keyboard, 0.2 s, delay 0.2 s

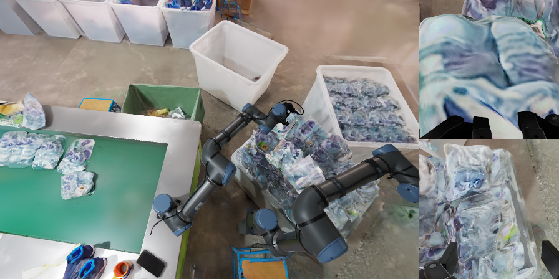R 915 938 249, 23 97 12, 46 0 -89, 88. L 515 1159 777, 38 87 32, 65 0 -76, 25. Camera 1428, 0 88 48, 100 0 0

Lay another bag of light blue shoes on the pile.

L> f3 z30
